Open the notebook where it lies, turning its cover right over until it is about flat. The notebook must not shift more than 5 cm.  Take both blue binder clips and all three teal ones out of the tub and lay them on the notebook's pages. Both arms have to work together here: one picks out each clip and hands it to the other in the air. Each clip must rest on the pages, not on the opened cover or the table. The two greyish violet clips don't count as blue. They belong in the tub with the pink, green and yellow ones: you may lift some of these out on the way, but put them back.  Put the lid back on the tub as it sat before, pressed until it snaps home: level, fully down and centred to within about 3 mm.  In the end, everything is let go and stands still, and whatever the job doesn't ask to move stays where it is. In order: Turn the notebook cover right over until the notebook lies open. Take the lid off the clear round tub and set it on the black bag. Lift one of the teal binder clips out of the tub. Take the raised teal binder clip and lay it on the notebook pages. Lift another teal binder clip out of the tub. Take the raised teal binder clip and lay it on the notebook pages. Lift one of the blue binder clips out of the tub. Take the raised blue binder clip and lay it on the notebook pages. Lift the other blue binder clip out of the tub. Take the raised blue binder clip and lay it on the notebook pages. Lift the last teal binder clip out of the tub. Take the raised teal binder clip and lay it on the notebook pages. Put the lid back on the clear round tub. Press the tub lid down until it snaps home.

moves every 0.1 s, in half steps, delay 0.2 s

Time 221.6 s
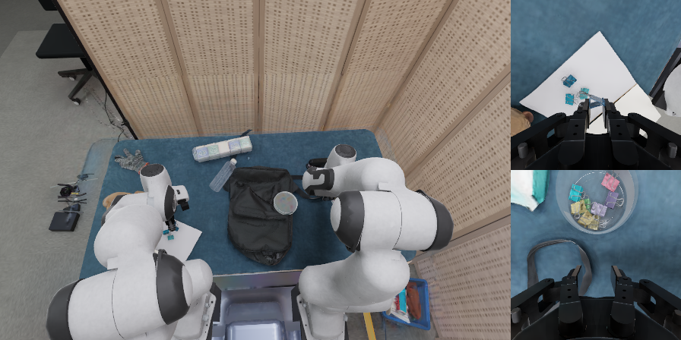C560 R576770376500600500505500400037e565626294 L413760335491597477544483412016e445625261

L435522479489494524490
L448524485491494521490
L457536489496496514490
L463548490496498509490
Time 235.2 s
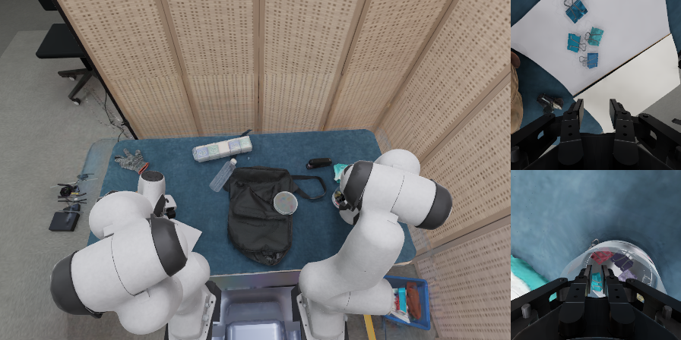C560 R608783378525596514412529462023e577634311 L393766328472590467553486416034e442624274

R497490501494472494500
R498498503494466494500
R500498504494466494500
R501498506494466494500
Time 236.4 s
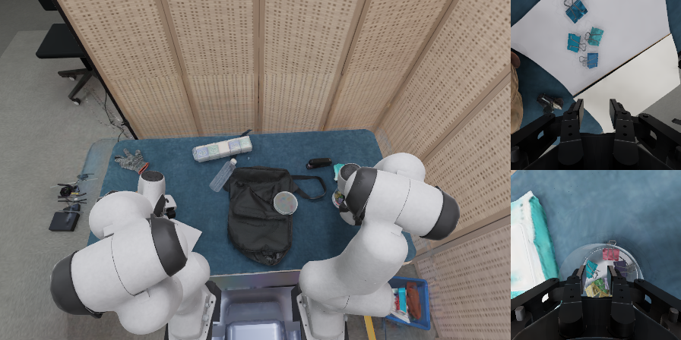C560 R607779378529594517466527410028e576632306 L393766328472590467553486416034e442624274

R501500506493466493500
R500500504493466493500
R500500504493466493500
R500498507493464493500
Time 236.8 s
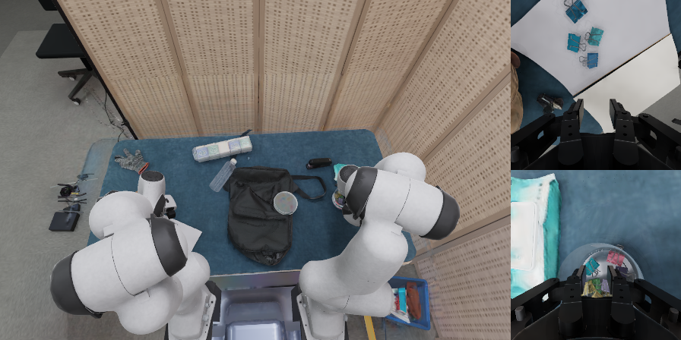C560 R607780378530594519493523403028e576632306 L393766328472590467553486416034e442624274

R498498506494464494500
R500500504493466496500
R500500504492466495500
R501498506493464493500
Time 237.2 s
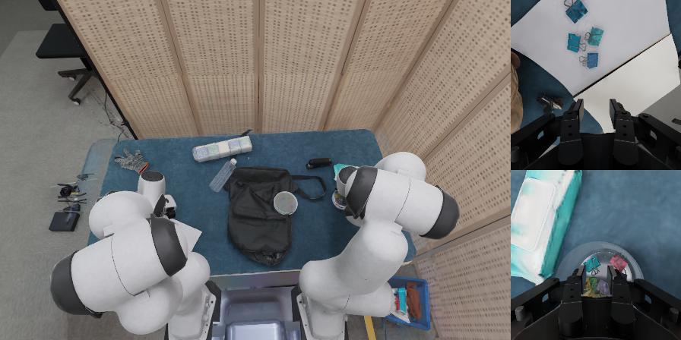C560 R606779379529593521520516403028e577632307 L393766328472590467553486416034e442624274

R498498506494464494500
R500500504494466494500
R501506506495478497500
R503510507498490499500
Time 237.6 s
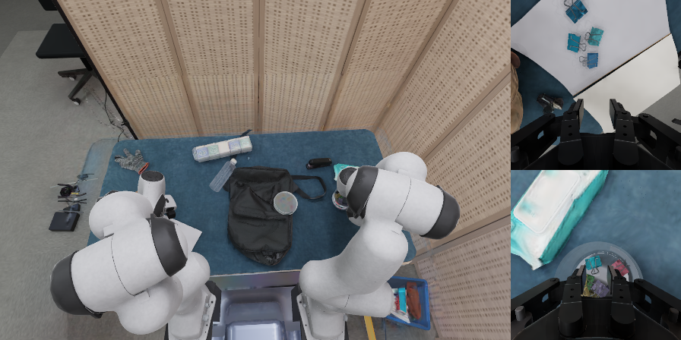C560 R606779379528593523545508411028e577633307 L393766328472590467553486416034e442624274

R502514508500494500500
R505514508500494500500
R505512508
R501504506
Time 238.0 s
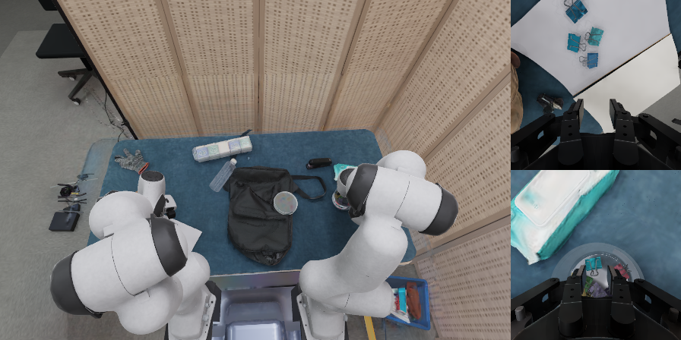C560 R607782380528593523550506414028e578634310 L393766328472590467553486416034e442624274

hold
hold
hold
hold
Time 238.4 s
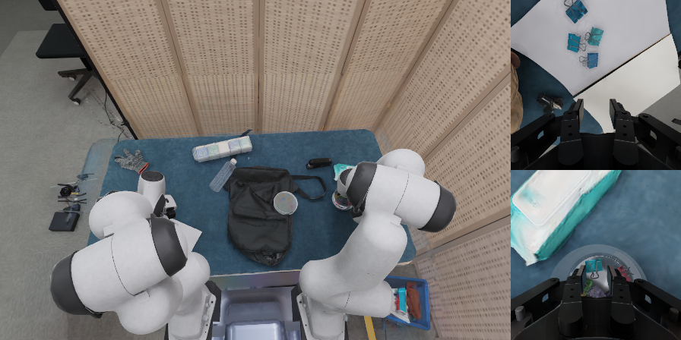C560 R607783381528593523550506414028e578635311 L393766328472590467553486416034e442624274

hold
hold
hold
hold
R502502504500490496500
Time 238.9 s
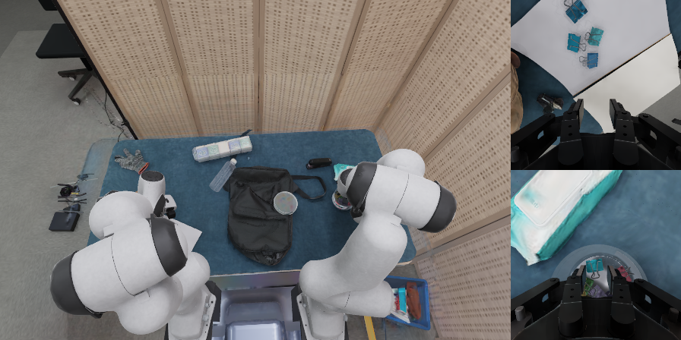C560 R607783381528593524551507414028e578635311 L393766328472590467553486416034e442624274

R504504505500480493500
R506508506500484493500
R506510506500488496500
R503510507499494497500
R503510507
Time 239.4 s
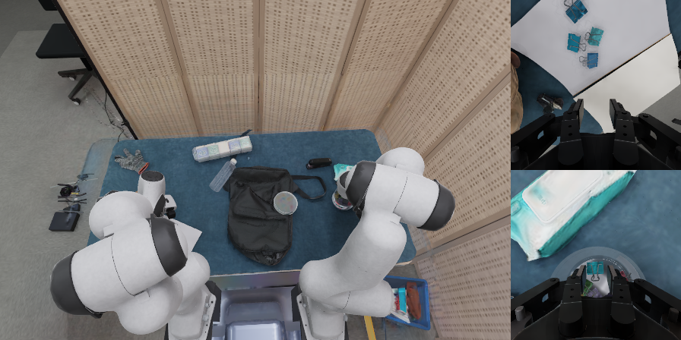C560 R608783382529592527561504421028e579636313 L393766328472590467553486416034e442624274

R502512504
R502512504
R502510504
R502510504
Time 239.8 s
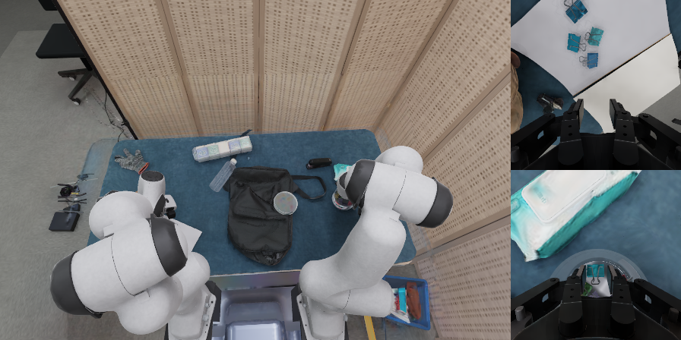C560 R608785382530592527561504421028e579637314 L393766328472590467553486416034e442624274

R502508504
R501506503
R500500500
hold
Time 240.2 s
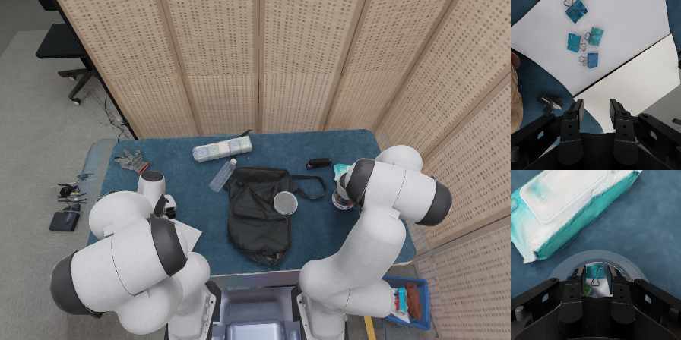C560 R609786383530592527561504421028e580638315 L393766328472590467553486416034e442624274

hold
hold
R500502500500500500486
R500502500500500500486
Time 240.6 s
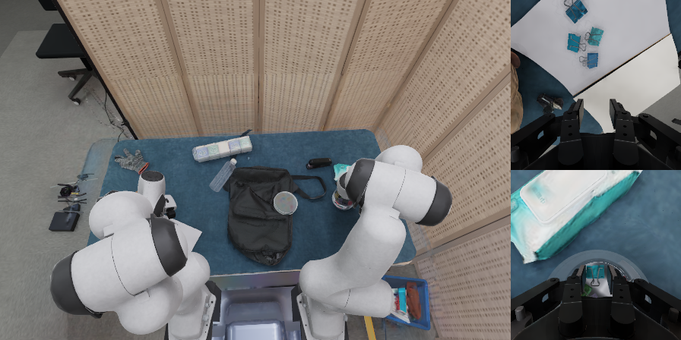C560 R609786383530592527561504421028e580638315 L393766328472590467553486416034e442624274

R500502500500500500490
R500502500500500500492
R500502500500500500492
R500502500500500500492
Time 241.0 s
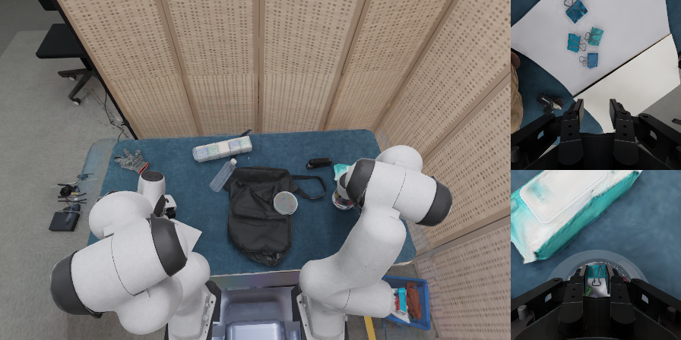C560 R609786383529592527561504421022e580638315 L393766328472590467553486416034e442624274

hold
hold
R491474492 L528496511504502491500
R484446485 L556492520508504481500
R478430479 L567490522509504479500
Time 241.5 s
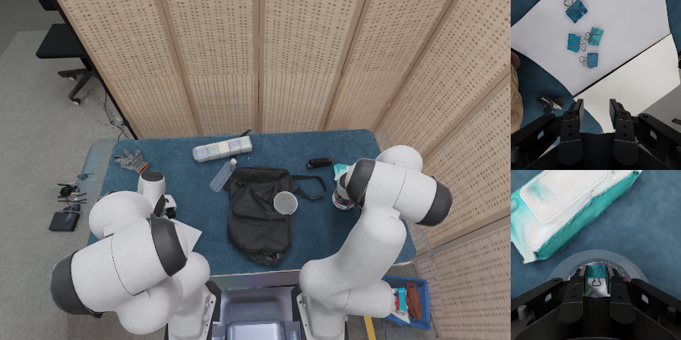C560 R608785383529592527561504421022e579636312 L394766329474591468552485416034e443624273

R475434476 L563490517509504479500
R472444477 L562492521510506478500
R473444483 L561490520509506479500
R466452483497504505490 L562490519509504479500
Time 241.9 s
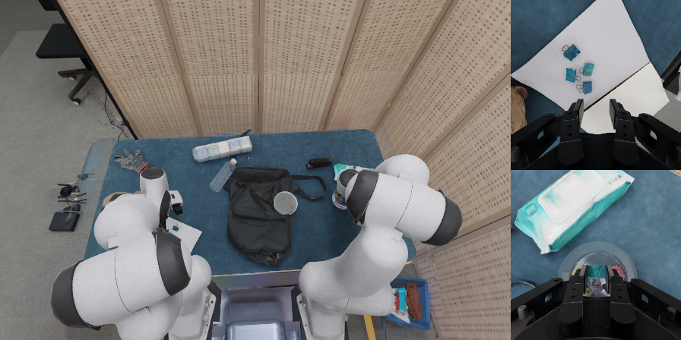C560 R603772379529592527561504421022e574629299 L408764334487596475546484413034e444624267

R456464483494508513490 L565492521508504477500
R453470488493506515490 L562492521508506477500
R449474491493508515490 L561492520507506478500
R446480491492510519490 L564488522510504478500
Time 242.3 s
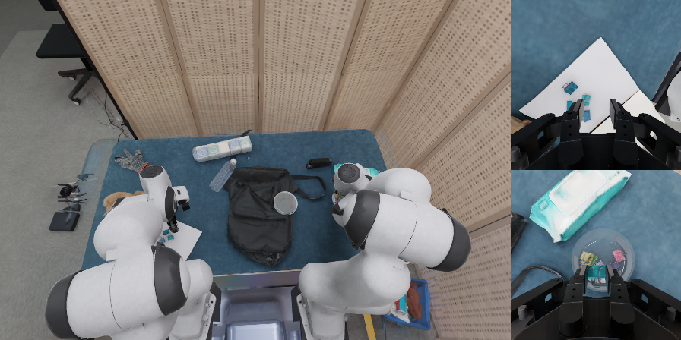C560 R595764376524594523558505419022e570625287 L421762339501598481540482410034e443624262

R446486491492508519490 L561488520509504479500
R446484491492508519490 L561490520509506479500
R444484490492510519490 L564492522508506477500
R442486494495508518490 L561492523507504478500
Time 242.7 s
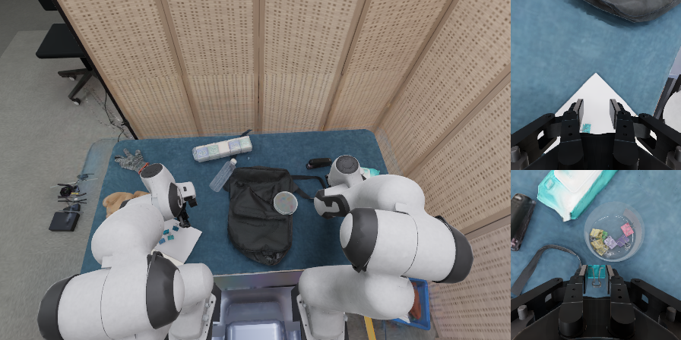C560 R585761374514598517551507414022e567624280 L434760343515598487533483407034e441625259

R444486495495508518490 L560492522509504479500
R445486493492510519490 L563492524510504478500
R444486495492510519490 L560492522509504479500
R443484496494510520490 L560492522507506478500
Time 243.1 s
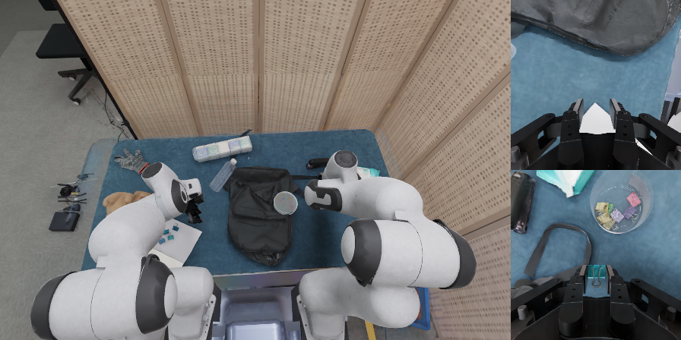C560 R572759373502599511543509410022e567624277 L447757348531595493527484405034e438625260

R445488493493510522490 L562492526508506477500
R444486495492508519490 L560494525507504478500
R443484496494508517490 L559494524508504481500
R441484495494510520490 L562492526510504478500
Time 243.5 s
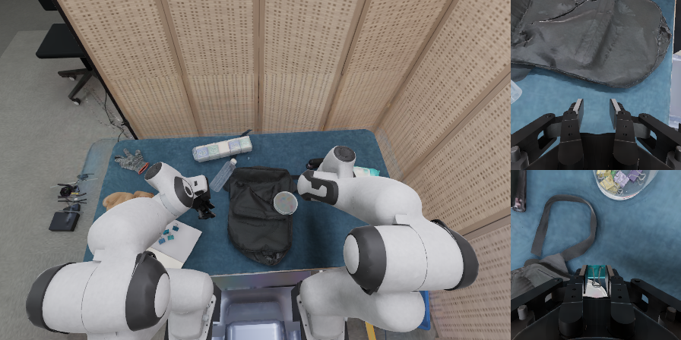C560 R561757372490599506535509407022e568624275 L460755352545589496521486403034e435624263

R444486495494510520490 L559492524509504479500
R444484495494508520490 L557496523508504481500
R441486495494510520490 L560492525509506479500
R444486495494508520490 L561492523509506479500
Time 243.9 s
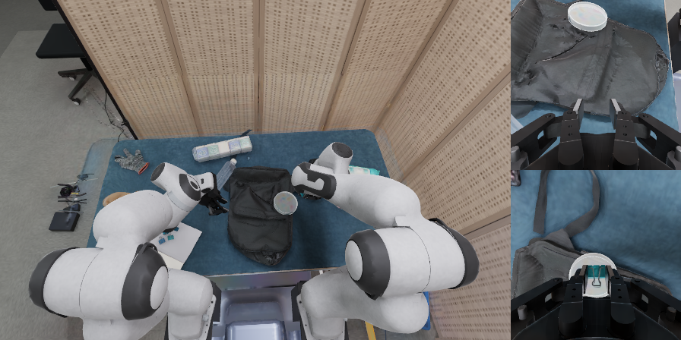C560 R549754370478597502527508404022e568624275 L472753357557582500515489402034e434624268

R444486495494508520490 L559494524507504478500
R441486495493510522490 L560492525508504477500
R443486496495510518490 L557494523509504479500
R444486497495510518490 L560496522508504481500
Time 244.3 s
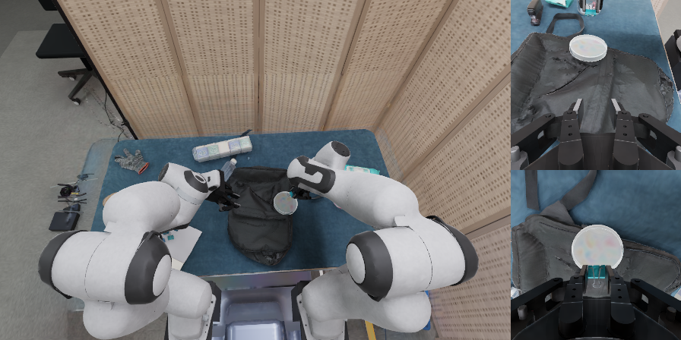C560 R537752369464593499518506402022e568624275 L486751361570571502509494401034e436624275

R446486496492510519490 L561496520507506478500
R446486496494508520490 L557498523508506481500
R469494499498504511490 L528504516504502491500
R478496500499504509490 L522508507
